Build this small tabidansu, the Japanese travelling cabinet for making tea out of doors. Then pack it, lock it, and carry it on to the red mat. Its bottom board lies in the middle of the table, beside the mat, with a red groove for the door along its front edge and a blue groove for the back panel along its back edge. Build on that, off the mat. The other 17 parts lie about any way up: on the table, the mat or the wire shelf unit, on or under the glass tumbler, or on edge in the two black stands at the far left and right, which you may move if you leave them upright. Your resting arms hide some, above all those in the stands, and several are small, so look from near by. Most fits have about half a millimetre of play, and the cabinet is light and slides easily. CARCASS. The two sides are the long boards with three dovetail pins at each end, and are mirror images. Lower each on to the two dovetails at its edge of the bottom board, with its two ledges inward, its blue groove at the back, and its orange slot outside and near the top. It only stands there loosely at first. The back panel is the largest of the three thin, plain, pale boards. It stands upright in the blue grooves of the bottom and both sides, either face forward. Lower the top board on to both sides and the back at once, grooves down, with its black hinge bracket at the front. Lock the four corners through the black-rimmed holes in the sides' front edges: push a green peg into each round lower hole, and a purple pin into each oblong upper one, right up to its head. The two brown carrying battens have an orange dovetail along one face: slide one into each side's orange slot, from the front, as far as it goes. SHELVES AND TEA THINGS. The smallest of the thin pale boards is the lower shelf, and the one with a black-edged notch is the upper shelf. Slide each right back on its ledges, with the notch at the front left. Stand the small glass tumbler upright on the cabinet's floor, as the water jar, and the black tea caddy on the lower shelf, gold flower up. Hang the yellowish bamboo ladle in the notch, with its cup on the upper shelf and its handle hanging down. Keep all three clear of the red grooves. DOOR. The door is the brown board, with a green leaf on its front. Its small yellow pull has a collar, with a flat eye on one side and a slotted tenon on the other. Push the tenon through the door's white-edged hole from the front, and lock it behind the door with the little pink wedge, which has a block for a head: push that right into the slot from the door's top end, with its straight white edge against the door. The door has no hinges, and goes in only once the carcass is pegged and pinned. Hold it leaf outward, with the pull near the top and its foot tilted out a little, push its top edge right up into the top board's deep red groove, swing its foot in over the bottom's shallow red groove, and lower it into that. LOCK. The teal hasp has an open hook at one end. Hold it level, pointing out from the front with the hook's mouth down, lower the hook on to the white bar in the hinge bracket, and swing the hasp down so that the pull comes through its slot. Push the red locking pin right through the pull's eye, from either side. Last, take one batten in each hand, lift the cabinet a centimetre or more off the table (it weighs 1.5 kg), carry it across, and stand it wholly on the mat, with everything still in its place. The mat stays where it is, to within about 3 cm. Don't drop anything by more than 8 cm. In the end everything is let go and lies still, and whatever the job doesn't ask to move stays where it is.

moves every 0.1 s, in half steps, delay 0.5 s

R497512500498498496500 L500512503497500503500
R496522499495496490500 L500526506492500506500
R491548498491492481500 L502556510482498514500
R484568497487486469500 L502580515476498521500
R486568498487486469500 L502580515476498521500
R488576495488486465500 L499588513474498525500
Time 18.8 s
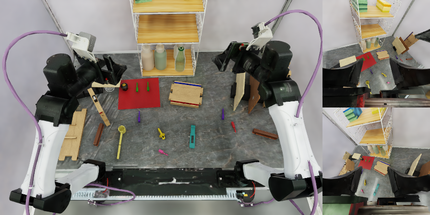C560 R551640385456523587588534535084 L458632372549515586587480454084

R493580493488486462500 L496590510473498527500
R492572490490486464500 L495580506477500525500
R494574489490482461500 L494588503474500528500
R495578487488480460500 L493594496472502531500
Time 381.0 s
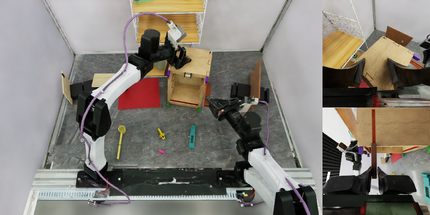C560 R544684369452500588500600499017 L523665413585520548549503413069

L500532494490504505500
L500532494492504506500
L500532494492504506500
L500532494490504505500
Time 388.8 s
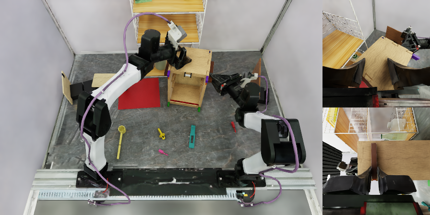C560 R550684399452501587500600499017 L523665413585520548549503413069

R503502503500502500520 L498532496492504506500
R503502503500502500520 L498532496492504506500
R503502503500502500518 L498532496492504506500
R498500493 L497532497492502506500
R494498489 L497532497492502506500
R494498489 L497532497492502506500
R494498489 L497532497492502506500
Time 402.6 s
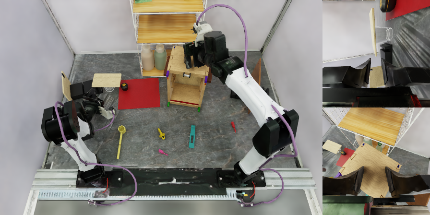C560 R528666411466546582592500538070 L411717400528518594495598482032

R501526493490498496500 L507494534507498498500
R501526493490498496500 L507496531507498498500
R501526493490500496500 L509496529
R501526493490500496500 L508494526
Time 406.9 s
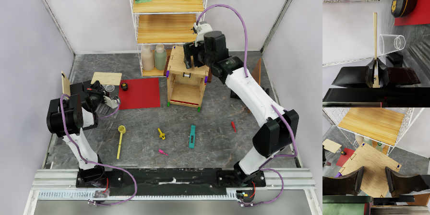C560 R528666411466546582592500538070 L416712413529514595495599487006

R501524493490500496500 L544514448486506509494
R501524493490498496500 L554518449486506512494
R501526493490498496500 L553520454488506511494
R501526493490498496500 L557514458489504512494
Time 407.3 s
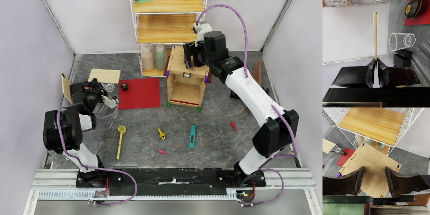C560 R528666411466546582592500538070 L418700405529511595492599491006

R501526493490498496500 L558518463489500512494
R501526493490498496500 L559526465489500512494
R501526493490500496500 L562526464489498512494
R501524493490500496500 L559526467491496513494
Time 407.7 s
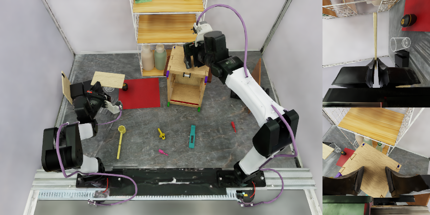C560 R528666411466546582592500538070 L427697396534512593488599492006

R501526493490500496500 L551526473491494513494
R501526493490498496500 L554524470492494515494
R501526493490498496500 L551524471492492515494
R501526493490498496500 L543524474494492513494
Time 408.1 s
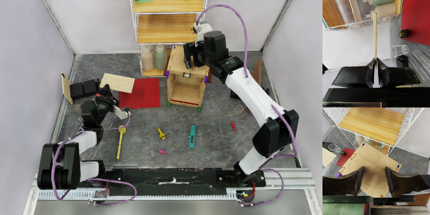C560 R528666411466546582592500538070 L439694391538511592484599495006

R501526493490500496500 L542522471496492513494
R501526493490498496500 L541522470498490514494
R501524493490498496500 L535518473498490514494
R501526493490498496500 L544512470499492513494
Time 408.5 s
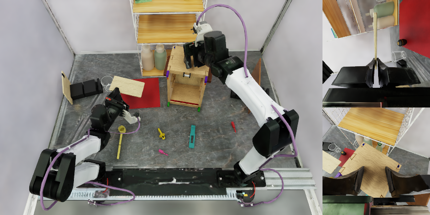C560 R528666411466546582592500538070 L451694386540512591480598496006

R501526493490500496500 L542510468502490513494
R501526493490498496500 L535510473502490513494
R501526493490498496500 L545510471502492513494
R501526493490498496500 L545504474506490511494
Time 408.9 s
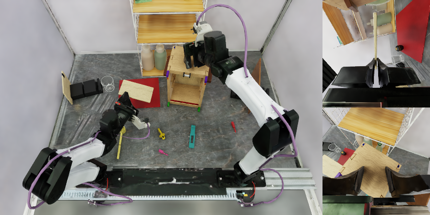C560 R528666411466546582592500538070 L462695380543514589476597497006

R501526493490498496500 L546500477508488510494
R501524493490498496500 L560494476509492508494
R501526493490500496500 L563484481512490505494
R501526493490498496500 L560478487513490501494
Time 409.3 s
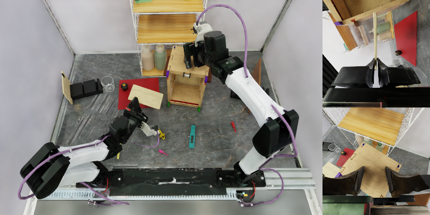C560 R528666411466546582592500538070 L471696373544515588472596498006

R501526493490498496500 L568486491513492501494
R501524493490498496500 L569492495511492502494
R501524493490498496500 L566494498511492502494
R501526493490498496500 L572496504511494502494
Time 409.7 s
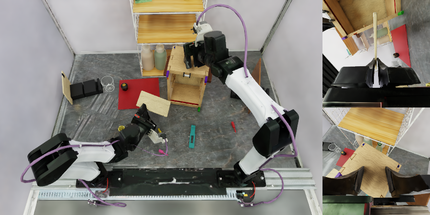C560 R528666411466546582592500538070 L481699367544517588467594499006

R501526493490498496500 L570498509511494499494
R501524493490498496500 L567500512510494501494
R501524493490498496500 L544498508508494500494
R501526493490498496500 L537496510507494501494
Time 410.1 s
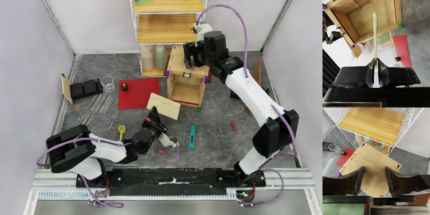C560 R528666411466546582592500538070 L493701365545515588464593502006

R501524493490500496500 L532498513507496501494
R501526493490500496500 L538502515506496503494
R501524493490498496500 L535506512504498504494
R501524493490498496500 L529504510504498504494
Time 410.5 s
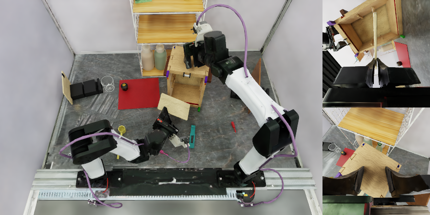C560 R528666411466546582592500538070 L503702366545512588464593505006

R501526493490500496500 L525502512
R501526493490498496500 L523502513
R501524493490498496500 L521504516
R501526493490498496500 L519504515
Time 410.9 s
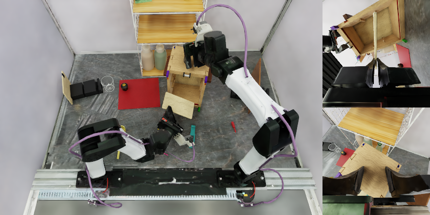C560 R528666411466546582592500538070 L507702367545510589465593507006

R501526493490498496500 L516504515
R501524493490500496500 L515504513
R501526493490498496500 L512504514
R501524493490498496500 L511506512
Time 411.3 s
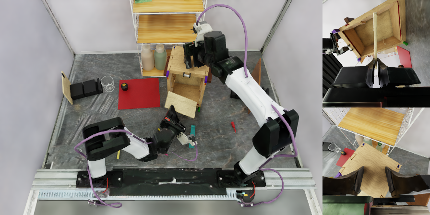C560 R528666411466546582592500538070 L510702368545510589465593508006

R501526493490498496500 L509508511
R501526493490498496500 L508506512
R501526493490498496500 L508506512
R501526493490498496500 L505504510
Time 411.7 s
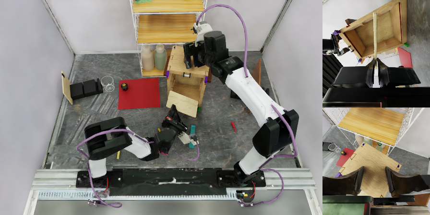C560 R528666411466546582592500538070 L511702369545509589465593508006

R501526493490498496500 L503502506
R501526493490498496500
R501526493490498496500
R501526493490498496500
R501524493490498496500
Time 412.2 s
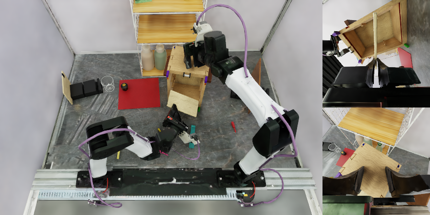C560 R528666411466546582592500538070 L511702370544509589464593508006

R501526493490498496500
R501526493490498496500
R501524493490498496500
R501526493490498496500
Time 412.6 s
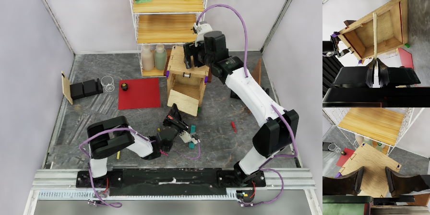C560 R528666411466546582592500538070 L512702370544509589464593508006

R501526493490498496500
R501526493490500496500
R501524493490498496500 L499502504
R501524493490498496500 L498502509501502499494
R501526493490498496500 L499502516
R501526493490500496500 L501500520504502498494
R501526493490498496500 L502494521
R501526493490498496500 L507488520504502496494
R501526493490498496500 L508486518503502494494
R501524493490500496500 L508486518503502494494
R501526493490500496500 L508492518503502494494
R501526493490498496500 L505496518501502493494
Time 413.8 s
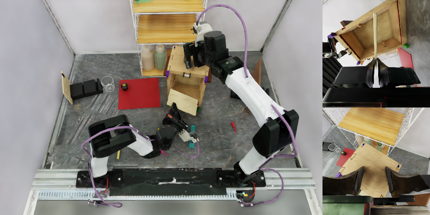C560 R528666411466546582592500538070 L511704373544510589462592508006

R501526493490498496500 L505496518501502487494
R501526493490500496500 L504494517499502483494
R501526493490500496500 L506492517500502479494
R501526493490498496500 L506490517499500477494
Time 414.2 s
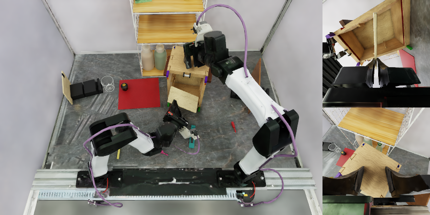C560 R528666411466546582592500538070 L512703376544509589464593509006

R501526493490498496500 L505490515499500480494
R501526493490498496500 L504490514499500480494
R501526493490498496500 L504490514501502482494
R501526493490500496500 L502492510501502484494
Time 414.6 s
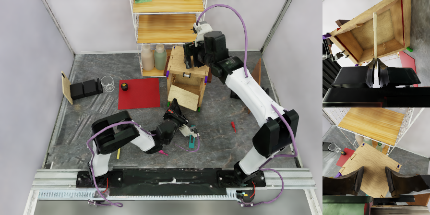C560 R528666411466546582592500538070 L512704379545509589465593508006

R501526493490498496500 L503490506501502487494
R501526493490498496500 L503488500499500489494
R501526493490498496500 L503486500499500489494
R501526493490498496500 L503488500499500489494
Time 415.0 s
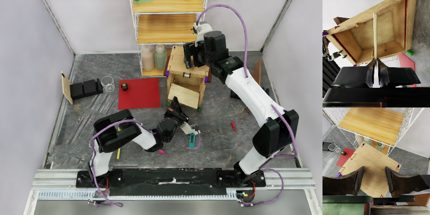C560 R528666411466546582592500538070 L513705381545507589470595508006

R501526493490498496500 L501488499501500490494
R501526493490498496500 L501490499501500493494
R501526493490500496500 L501490499501500493494
R501526493490498496500 L501492499
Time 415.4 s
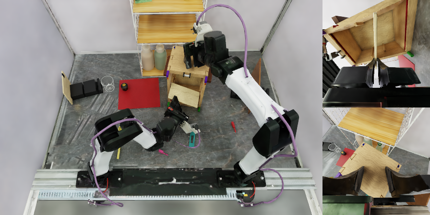C560 R528666411466546582592500538070 L513705382545506589472596508006

R501526493490498496500 L501494499
R501526493490498496500 L501494499
R501524493490500496500 L501496499
R501526493490498496500
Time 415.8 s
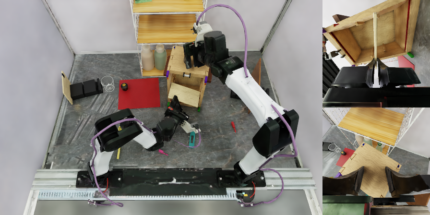C560 R528666411466546582592500538070 L513704382545505589474596507006

R501526493490498496500
R501526493490498496500 L500498508
R501526493490498496500 L502498515
R501526493490498496500 L506498527
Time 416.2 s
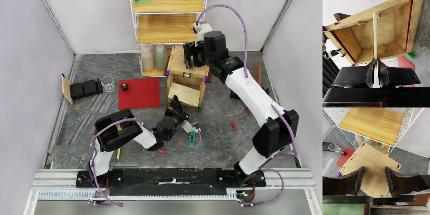C560 R528666411466546582592500538070 L513704382545504589476597508006

R501526493490498496500 L506504535
R501526493490498496500 L503512541
R501526493490498496500 L506522541498502509494
R501526493490498496500 L508522539498504509494
R501524493490498496500 L510522539498504509494
R501524493490498496500 L509526538498504509494
R501524493490500496500 L509528535497504506494
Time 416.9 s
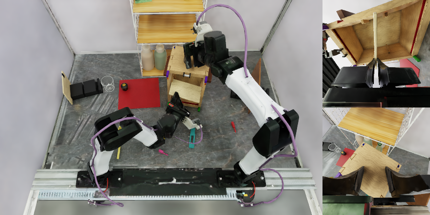C560 R528666411466546582592500538070 L514701386545501589480598509006

R501524493490500496500 L507534531494504503494
R501524493490498496500 L506538527494502500494
R501524493490498496500 L505538524494502495494
R501524493490498496500 L504538525494502492494
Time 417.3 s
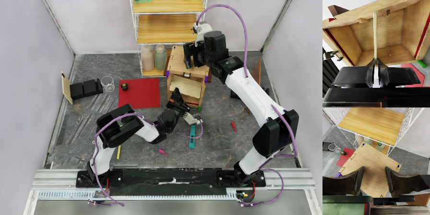C560 R528666411466546582592500538070 L515700392545500589481598510006

R501524493490500496500 L503534524494502489494
R501524493490498496500 L501530523495502487494
R501524493490498496500 L501526520495502485494
R501524493490498496500 L501528517496502483494
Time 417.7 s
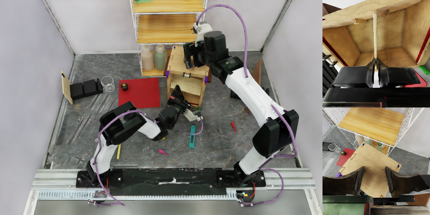C560 R528666411466546582592500538070 L516703396546500589483598509006

R501524493490500496500 L501528514495502482494
R501524493490498496500 L501528514495502482494
R501524493490498496500 L501526514495502485494
R501524493490498496500 L501524517496502486494
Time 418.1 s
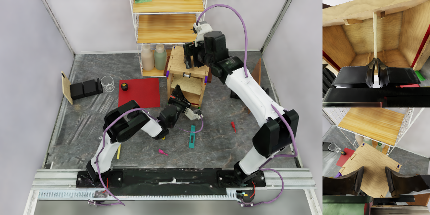C560 R528666411466546582592500538070 L517707399546499589489599507006

R501524493490498496500 L502520518497502492494
R501524493490498496500 L501516520497502494494
R501524493490498496500 L502514521
R501524493490498496500 L502516521
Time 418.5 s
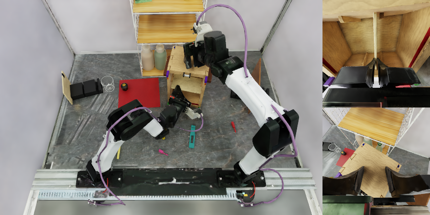C560 R528666411466546582592500538070 L517709401546497589497600505006

R501524493490498496500 L502520521
R501524493490498496500 L501526517496502504494
R501524493490498496500 L501526511496502504494
R501524493490498496500 L500528508495502506494
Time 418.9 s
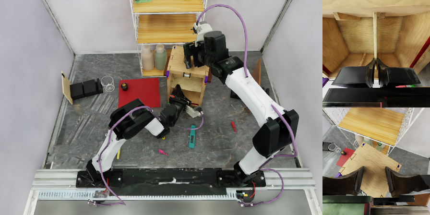C560 R528666411466546582592500538070 L518709403545495589502600505006

R501524493490498496500 L500528506495502506494
R501524493490498496500 L499526504495502506494
R501524493490498496500 L499526504495502506494
R501524493490498496500 L499526504495502506494
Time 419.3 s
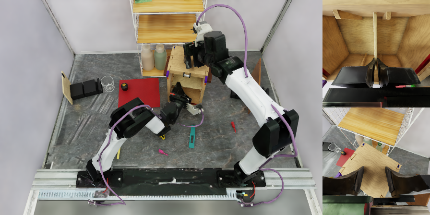C560 R528666411466546582592500538070 L518709405545493589504600506006

R501524493490498496500 L499524504495502506494
R501524493490498496500 L499522504495502506494
R501524493490498496500 L499520504496502504494
R501524493490498496500 L500518503496502504494
R501524493490498496500 L500518503496502504494
R501524493490498496500 L500516503496500504494
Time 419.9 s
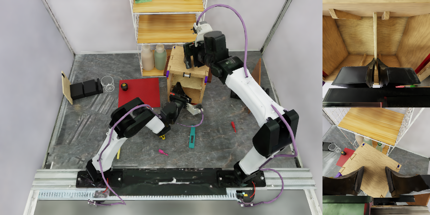C560 R528666411466546582592500538070 L518709405546494589504600505006

R501524493490498496500 L500514503496500504494
R501524493490498496500 L500514503496500504494
R501524493490498496500 L500512503
R501524493490498496500 L500510503
R501524493490498496500 L500510503
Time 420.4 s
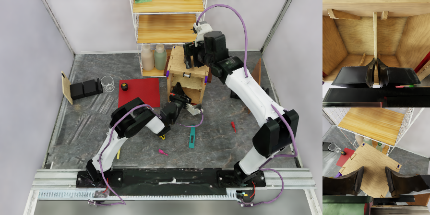C560 R528666411466546582592500538070 L518710405546494589504600505006

R501524493490498496500 L500510503
R501524493490498496500 L500510503
R501524493490498496500 L499510501
R501524493490498496500 L499510501
R501524493490498496500 L499510501
R501524493490498496500 L499510501
R501524493490498496500 L499508501
R501524493490498496500 L499508501
R501524493490498496500 L499508501
R501524493490498496500 L499508501
R501524493490498496500 L499508501
R501524493490498496500 L499508501
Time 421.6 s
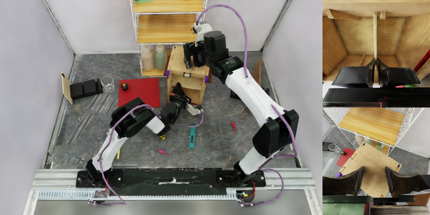C560 R528666411466546582592500538070 L518711406546495589503600504006

R501524493490498496500 L499508501
R501524493490498496500 L499508501
R501524493490498496500 L499506501
R501524493490498496500 L499508501
R501524493490498496500 L499508501
R501524493490498496500 L499508501
R501524493490498496500 L499506501
R501524493491498498500 L499508501
R501524493490498496500 L499510501
R501524493490498496500 L499512501
R501524493490498496500 L499514499
R501524493490498496500 L499514499
R501524493490498496500 L499512499
R501524493490498496500 L497510500
R501524493491498498500 L497510500
R501524493490498496500 L499510499
R501524493490498496500 L499510499
R501524493490498496500 L497510500
R501524493490498496500 L497510500
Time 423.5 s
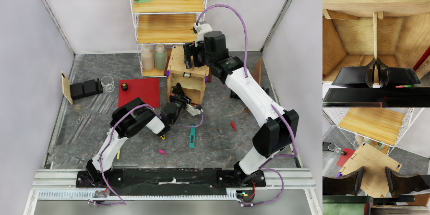C560 R528666411466546582592500538070 L518711406546495589503600504006

R501524493490498496500 L497510500
R501524493490498496500 L497510500
R501524493490498496500 L499510499
R501524493491498498500 L499510499
R501524493490498496500 L497510500
R501524493490498496500 L497510500
R501524493490498496500 L497510500
R501524493490498496500 L499510499499500501534
R501524493490498496500 L499510499499500501534
R501524493491498498500 L497506500499500501529
R501524493491498498500 L501480493504498496500
R501524493490498496500 L501476493505498494500
R501524493490498496500 L501476493505498494500
R501524493491498498500 L501478493505498494500
R501524493491498498500 L498476490504498496500
R501524493490498496500 L495478487
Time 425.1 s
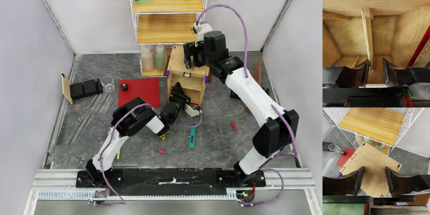C560 R528666411466546582592500538070 L518716407547499588500600501039

R501524493490498496500 L493476478501498499500
R501524493490498496500 L490474467499498499500
R501524493490498496500 L488474454494498500500
R501524493491498498500 L489472450494498500500
R501524493490498496500 L491474462
R501524493490498496500 L490480467496496502500
R501524493490498496500 L489488471494496503500
R501524493490498496500 L486492468494496503500
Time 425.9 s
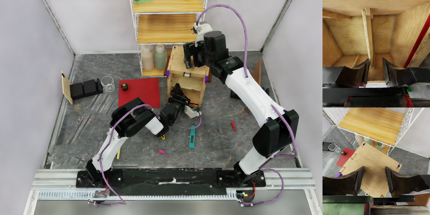C560 R528666411466546582592500538070 L517715403547501588499600499039

R501524493490498496500 L490488469496498502500
R501524493491498498500 L490486472496498502500
R501524493490498496500 L492486479
R501524493490498496500 L492486479
